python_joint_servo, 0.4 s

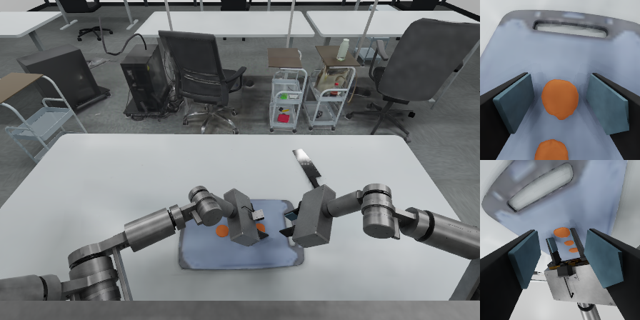R joints 138 -71 19 99 49 -65 3, 400 -143 97, 20 49 -85, -93 37 0, 49. L joints -116 -110 149 -57 -28 52 26, 430 -65 28, 11 -60 -79, -98 -17 -1, 58. Torso joints 18. Base. Camera 71 0 728, 69 0 -73, 0 -100 0
right.servo_j([2.402, -1.237, 0.323, 1.735, 0.858, -1.141, 0.056])
right.gripper.move(0.049)
left.servo_j([-2.027, -1.923, 2.608, -0.989, -0.483, 0.904, 0.448])
left.gripper.move(0.058)
torso.move(0.018)
base.move(0.000, 0.000, 0.000)

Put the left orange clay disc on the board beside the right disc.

right.gripper.move(0.048)
left.servo_j([-2.028, -1.915, 2.609, -1.034, -0.480, 0.941, 0.424])
left.gripper.move(0.059)
base.move(0.000, 0.000, 0.001)
